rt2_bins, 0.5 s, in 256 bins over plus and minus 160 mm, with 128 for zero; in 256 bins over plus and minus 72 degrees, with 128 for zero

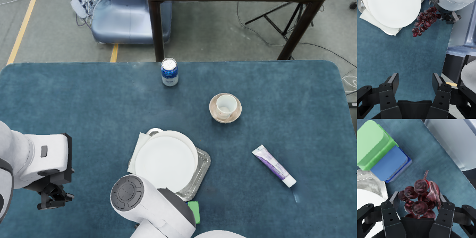R 270 36 74, -9 -12 -99, -79 62 -1, 57. L 326 240 290, -8 -11 -99, -97 -22 10, 54. Camera 250 -28 882, 38 2 -92, 2 -100 -1

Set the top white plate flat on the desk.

0 207 95 169 137 122 180 204 127 105 80 109 152 174 200
